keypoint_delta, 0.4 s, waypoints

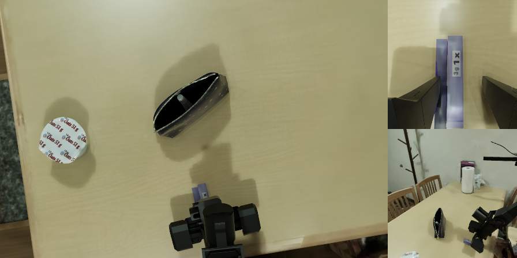R 30 1191 -93, -11 89 44, 97 0 23, 46. Camera 1213, -1 100 8, 100 1 0

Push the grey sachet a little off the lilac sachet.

R503505501495500498503500500
